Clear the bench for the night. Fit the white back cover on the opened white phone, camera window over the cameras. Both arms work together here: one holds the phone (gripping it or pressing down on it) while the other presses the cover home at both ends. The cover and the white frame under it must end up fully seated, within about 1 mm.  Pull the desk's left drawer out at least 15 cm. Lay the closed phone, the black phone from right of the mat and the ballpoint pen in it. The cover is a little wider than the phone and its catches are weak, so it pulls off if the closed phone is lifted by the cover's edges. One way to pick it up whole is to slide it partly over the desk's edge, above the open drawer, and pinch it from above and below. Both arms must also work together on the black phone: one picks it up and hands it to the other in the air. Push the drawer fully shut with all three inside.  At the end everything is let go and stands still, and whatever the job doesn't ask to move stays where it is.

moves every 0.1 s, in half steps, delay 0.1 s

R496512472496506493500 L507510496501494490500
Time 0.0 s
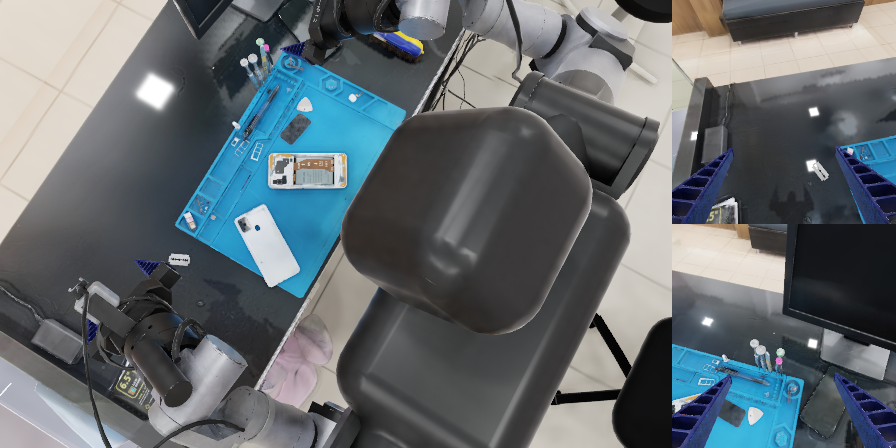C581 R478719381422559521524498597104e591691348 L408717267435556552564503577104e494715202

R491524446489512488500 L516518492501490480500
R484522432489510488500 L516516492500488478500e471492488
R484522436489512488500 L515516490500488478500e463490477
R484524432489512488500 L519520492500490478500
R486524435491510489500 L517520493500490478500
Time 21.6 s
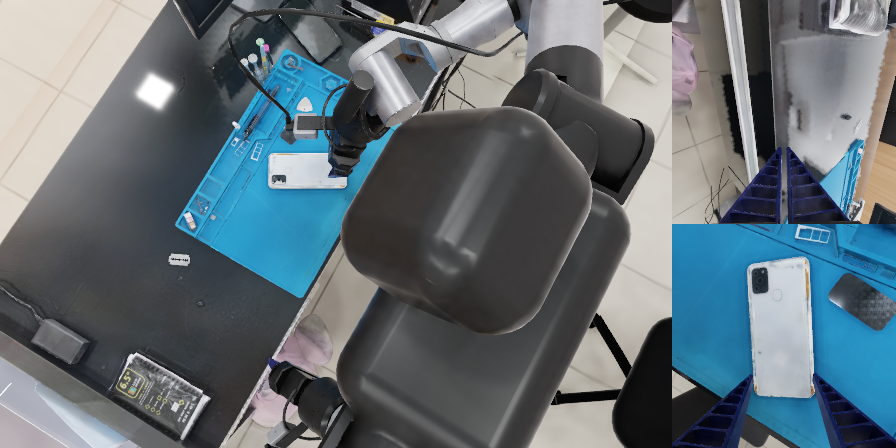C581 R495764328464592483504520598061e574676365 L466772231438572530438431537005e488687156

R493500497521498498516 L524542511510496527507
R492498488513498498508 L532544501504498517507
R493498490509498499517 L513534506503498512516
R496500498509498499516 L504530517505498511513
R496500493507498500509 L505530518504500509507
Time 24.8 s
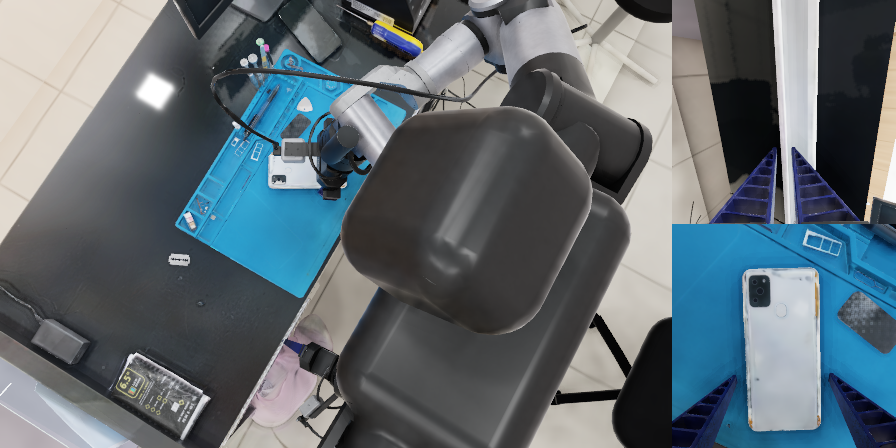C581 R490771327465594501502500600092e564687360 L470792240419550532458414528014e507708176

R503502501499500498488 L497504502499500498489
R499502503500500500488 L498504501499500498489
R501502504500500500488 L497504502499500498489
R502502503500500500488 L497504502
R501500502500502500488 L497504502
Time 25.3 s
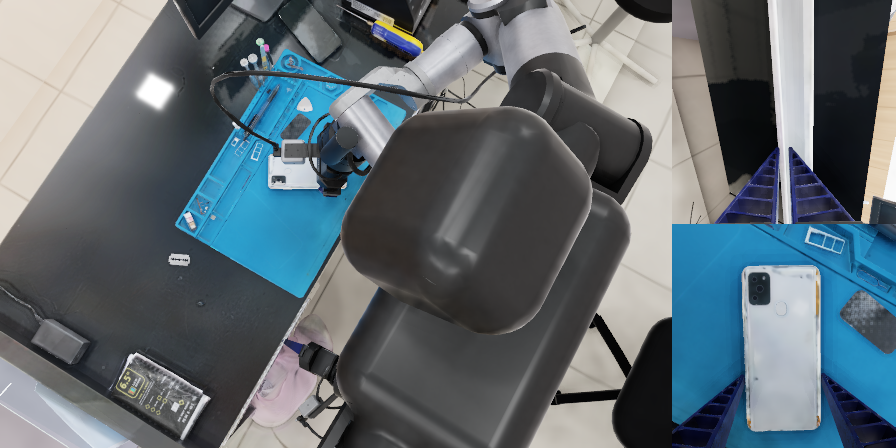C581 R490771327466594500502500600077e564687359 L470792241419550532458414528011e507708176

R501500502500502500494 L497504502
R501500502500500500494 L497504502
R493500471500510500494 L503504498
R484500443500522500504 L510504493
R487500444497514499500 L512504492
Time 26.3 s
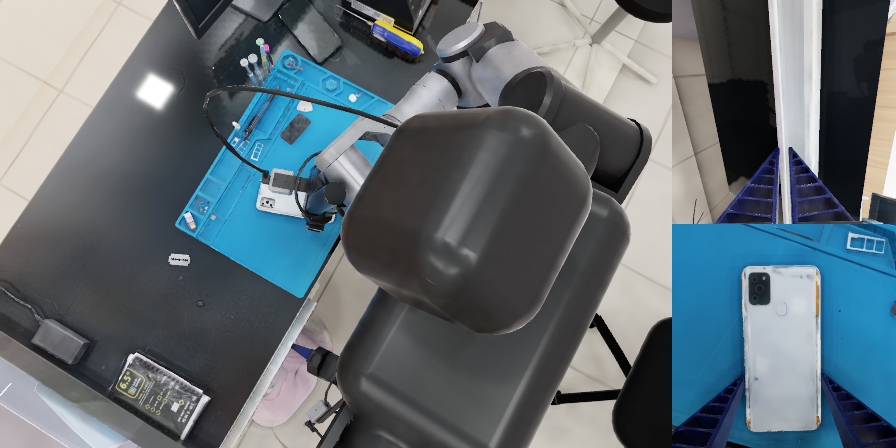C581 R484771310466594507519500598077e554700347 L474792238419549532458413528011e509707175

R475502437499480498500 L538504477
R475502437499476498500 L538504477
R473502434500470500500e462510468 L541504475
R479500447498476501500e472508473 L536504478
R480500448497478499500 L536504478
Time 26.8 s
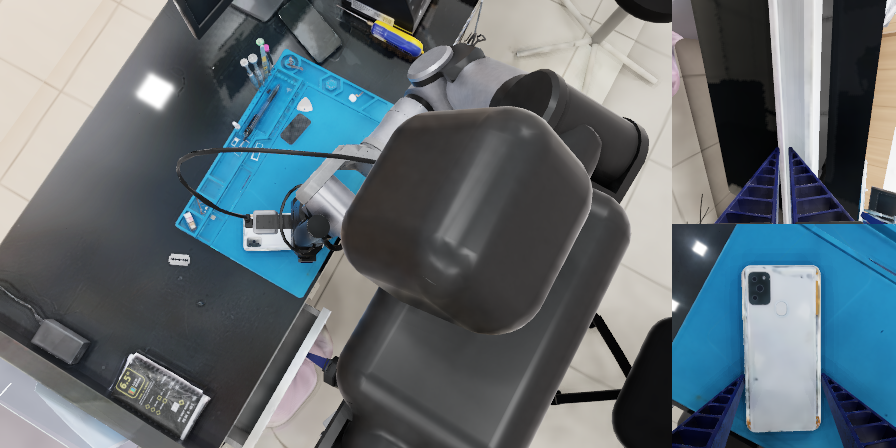C581 R477772294466594499497500600077e543702339 L482792233419549532458413528011e513706174

R472502439500470500500 L541504475
R479502447500476500500 L536504478
R483502453500476500500 L538504477
R481502443500468500500 L544504473
R483500435499462498500 L553504467
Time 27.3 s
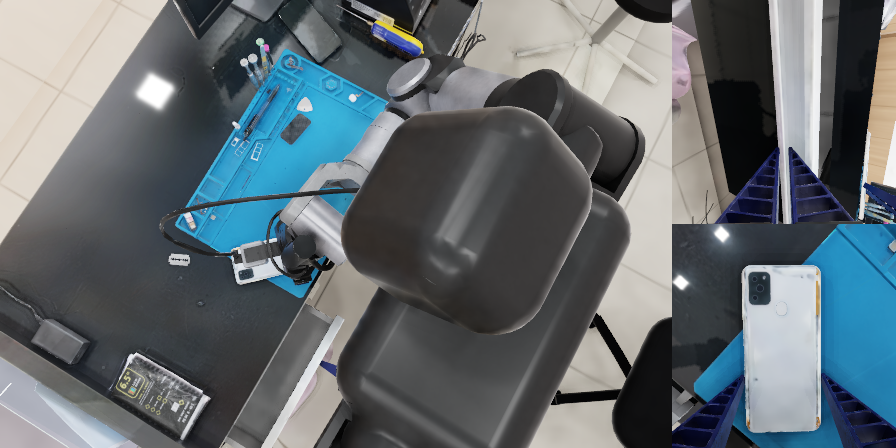C581 R472772282467594491474499596077e535702334 L490792229419549532459413528011e518706174

R485500441499462498500 L551504469
R485502445500464500500 L551504469
R488502446500464500500 L553504467
R492502448500462500500 L551504469
R494502451500462500500 L551504469
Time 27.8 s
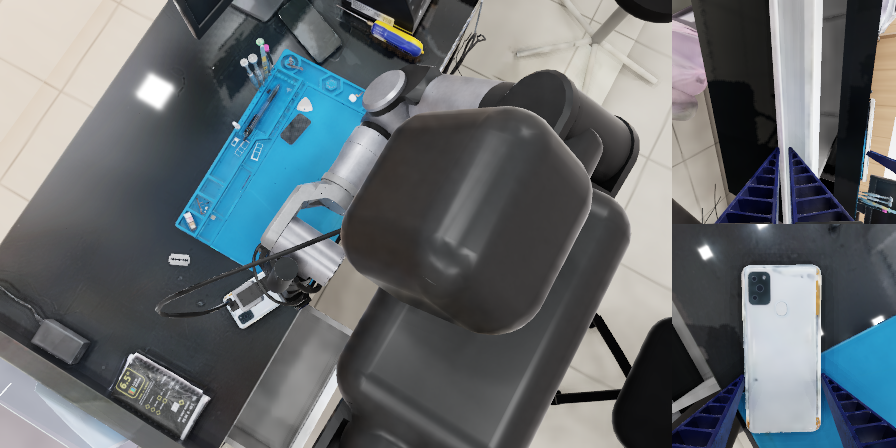C581 R468772267472594480442500582077e525699329 L501792222419549532459413528011e525705175

R496500450500464500500 L551504469
R496500447500464500500 L553504467
R503502450500470500500e465478480 L548504471
R508504458500478500500e472480483 L538504475
R510504467500480500500 L530504480
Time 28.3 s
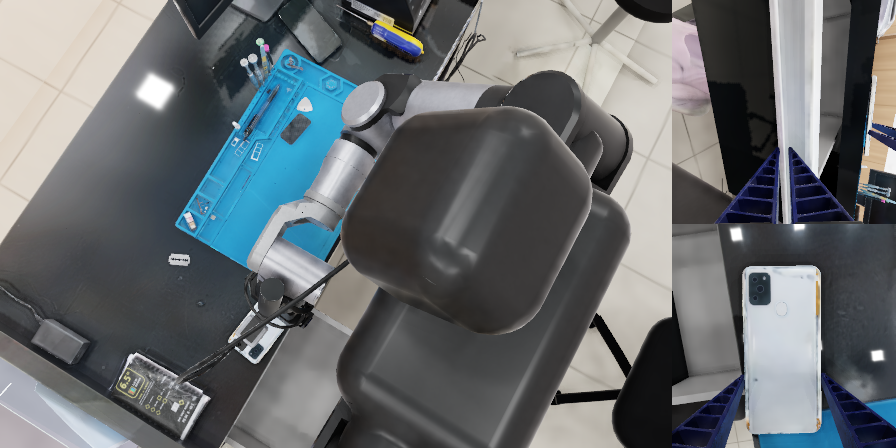C581 R468772254479594473420500560077e518695323 L512792215419549532458413527011e532704179

R509504475500486500500 L523504485
R512504482500494500500 L522504486
R513504484 L522504486
R512500485499496498500e489492495 L520504487
R513500484e488488496 L518504488
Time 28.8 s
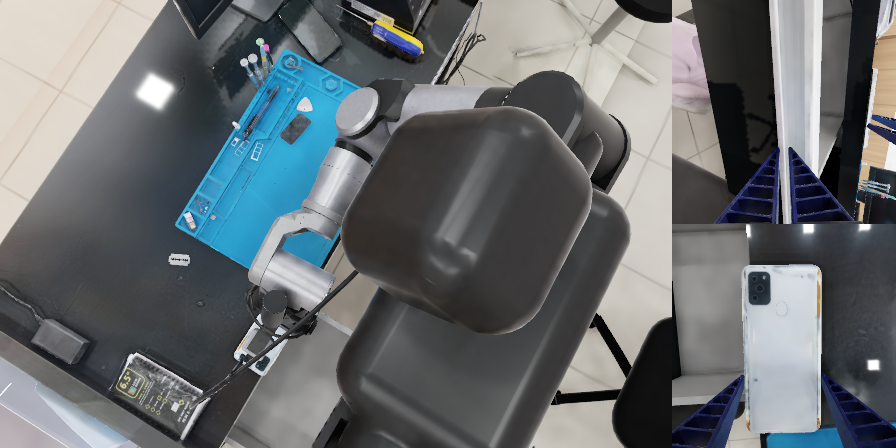C581 R469773250481594471416500554077e516694321 L516792213419549532459413528011e536704182

R509502489 L517504489
R508502487 L517504489
R510502486500496500500 L517504489
R509502489 L515504490
R507502493 L510504493
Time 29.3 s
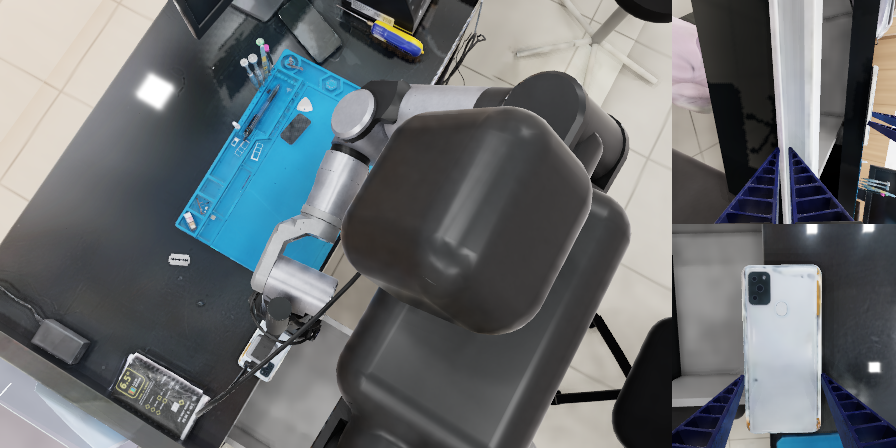C581 R471773247482594471415500552077e514693320 L519792211419549532459413528011e538704184

R507502496 L508504494
R507502496e493492500 L507504496
R507502496e493492500 L507504496
R506502498 L507504496
R504502499 L507504496
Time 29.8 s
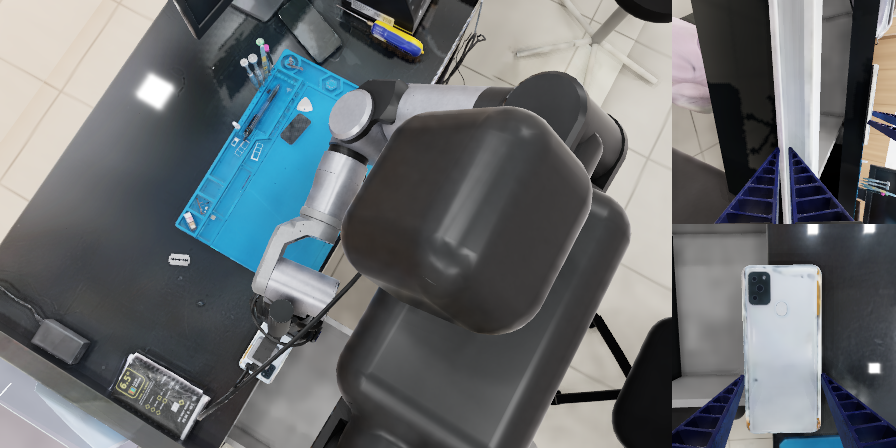C581 R471773247482594470414500552077e513692320 L519792211419549532459413528011e539704185

L507504496
L507504496
L507504496
L507504496
L507504496
L507504496
L507504496
L507504496
L507504496
L507504496499500498514
L507504496499500498505
L505502497
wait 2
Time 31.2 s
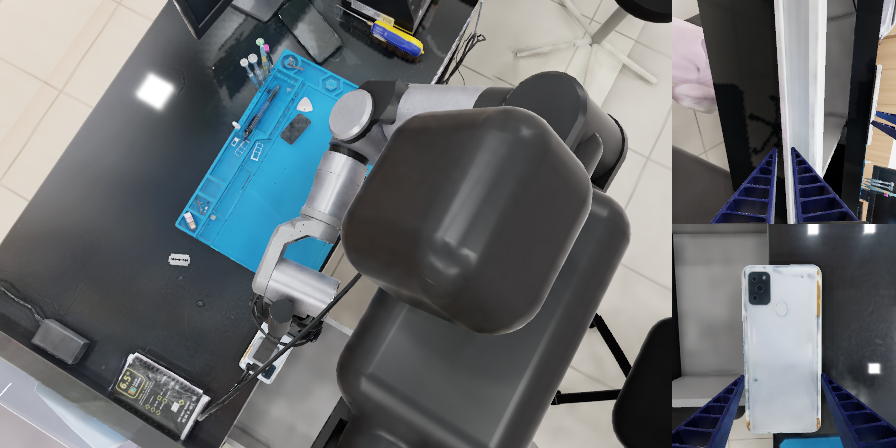C581 R471773247482594470414500552077e513692320 L520793210420550532458414529016e539703184

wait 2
L509478496500504493500
L519456490499508484500
L507426500505510482500
L490406521511510488500
L466428528513506498505
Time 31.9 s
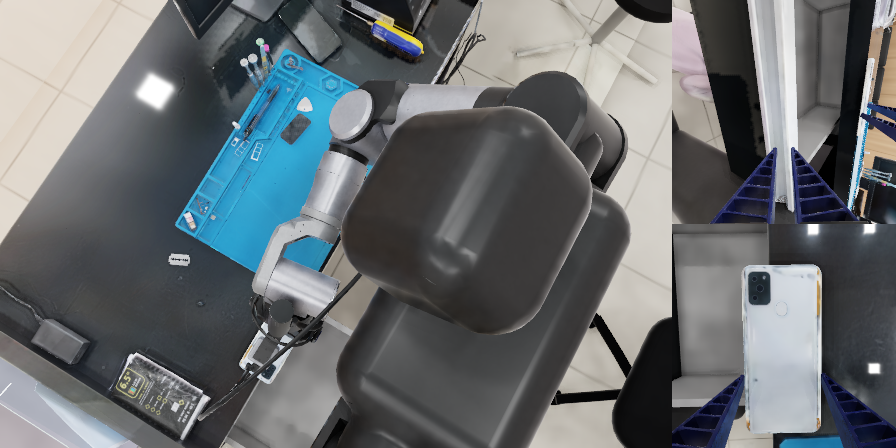C581 R471773247482594470414500552077e513692320 L521782209427556538453418532016e529697166

L451456535514504507505
L447472535512504511500
L442484531509502513506
L437492535509500518506
L435494536510500519500
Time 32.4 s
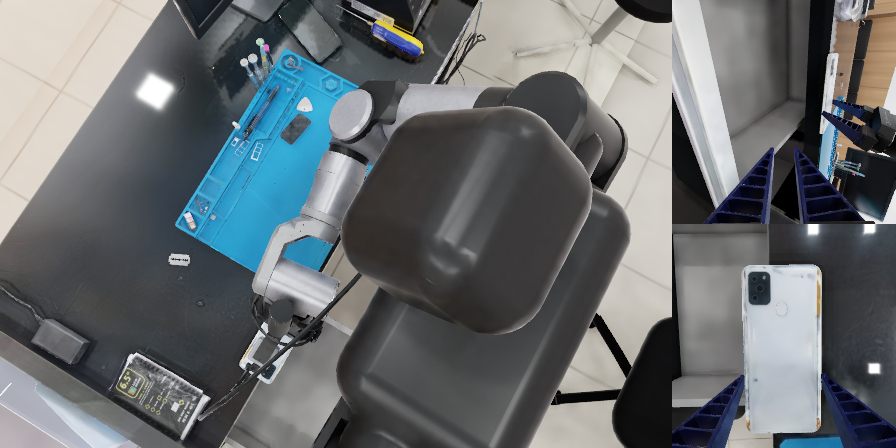C581 R471773247482594470414500552077e513692320 L509772218424547545460412524024e520695160

L437496535512500518506
L434496534510500519506
L437496535509500518500
L438498536509500518506
L435498536509500518505
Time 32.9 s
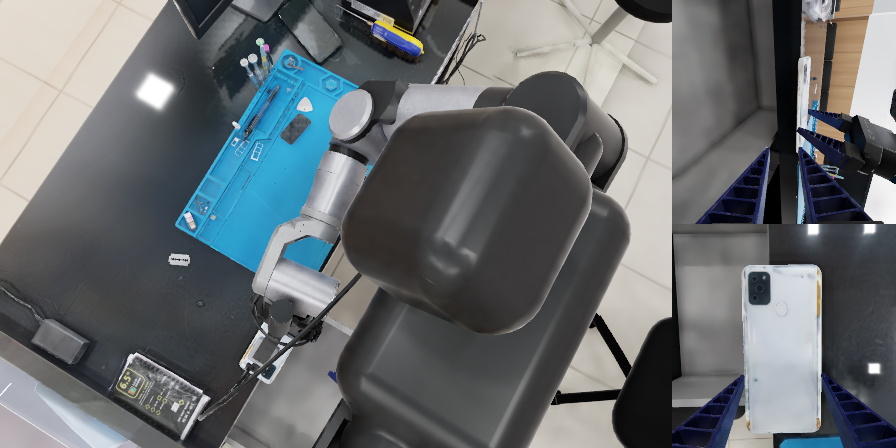C581 R471773247482594470414500552077e513692320 L493771227418530549474405515032e515700166

L440496533509500518500
L447500528506500513500
L454504525503502508500
L459504522
L472502516
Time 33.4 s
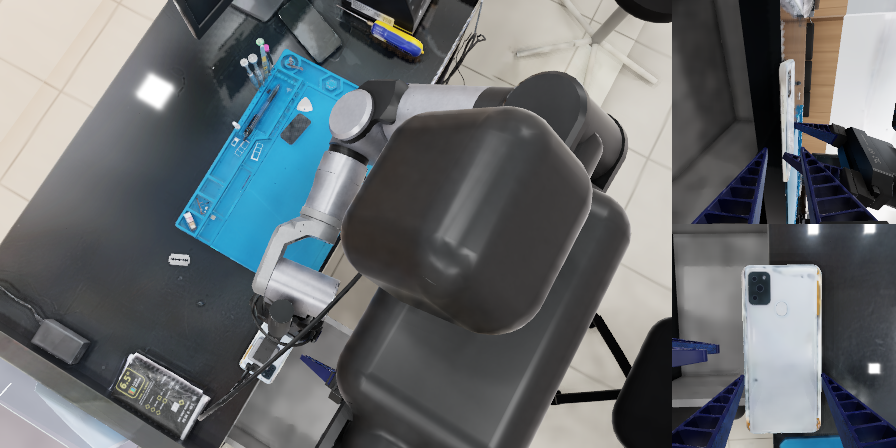C581 R471773247482594470414500552077e513692320 L480771234416518551484402509035e510705171

L476502511
L479504509
L479502509
L484502508
L484502506
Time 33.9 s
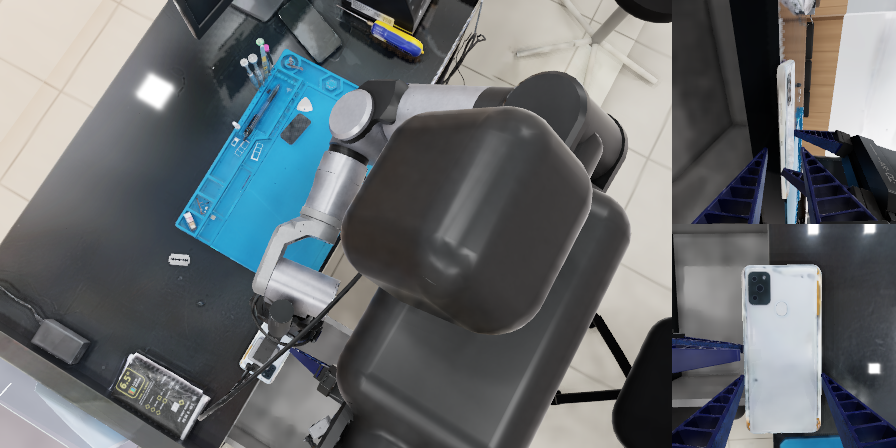C581 R471773247482594470414500552077e513692320 L475772237416518551484402509035e508706172

L486502504
L486502504
L484502506
L488502503
L494500502501498502464
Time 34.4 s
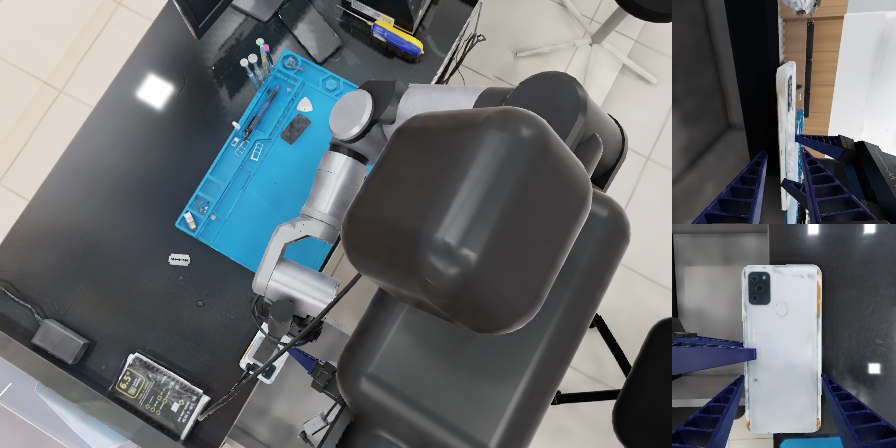C581 R471773247482594470414500552077e513692320 L473773239416518551484402509035e506706173

L496500501501498502464
L497500499498500501479
L497500499498500501489
L497500499500500500489
L497500499500500500489
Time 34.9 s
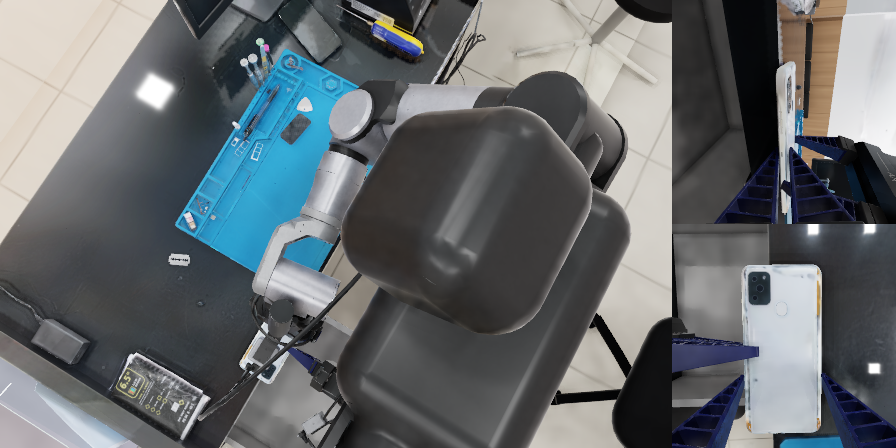C581 R471773247482594470414500552077e513692320 L472773239416518551485402509012e506706173

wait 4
R503500501500500500514
R503500501500500500511
R500500500500500500506
R496498501
R496498501
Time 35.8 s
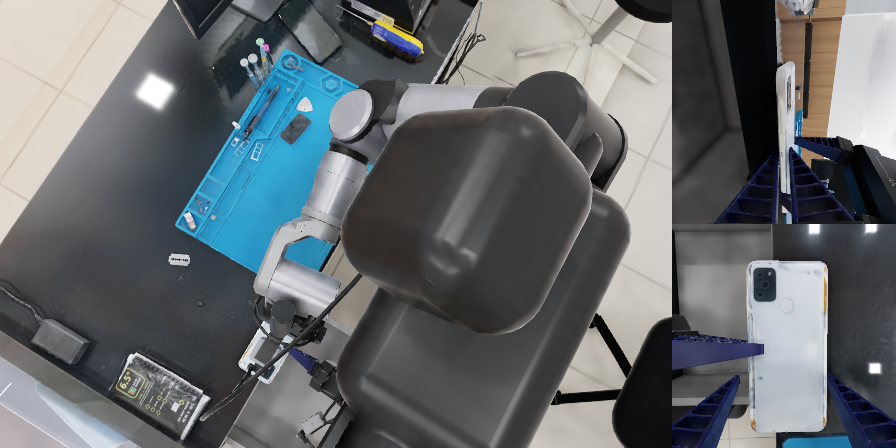C581 R472773247483594470414500551088e513692321 L472772239416517551485402509012e506706173

hold
R500472514500502500500
R503446527500504500500
R503432529499504503500
R503456515
R505480533498510504500
R512488557498518504500
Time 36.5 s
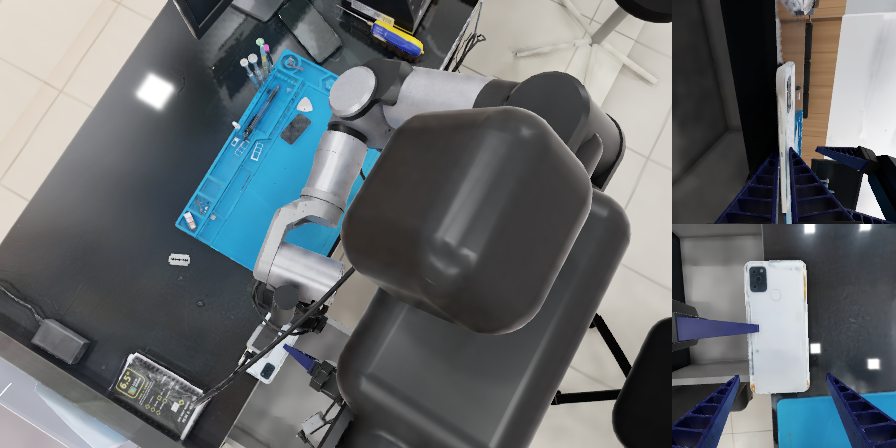C581 R473763253481594471417500555088e514689328 L472772239416517551485402509012e506706173

R513488570498520501500
R509490539498512501500
R509492542498514504500
R512490554498520504500
R512492569497522502500
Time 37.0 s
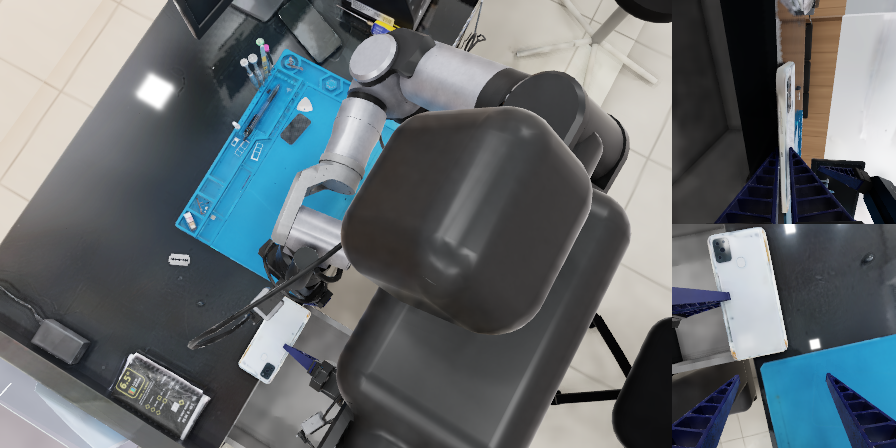C581 R475761268474593474427499568088e522688340 L472772239416517551485402509011e506706173

R508492541497514502500
R508492545499514503500
R512490557498518504500
R511492572498522504500
R508492541497514502500
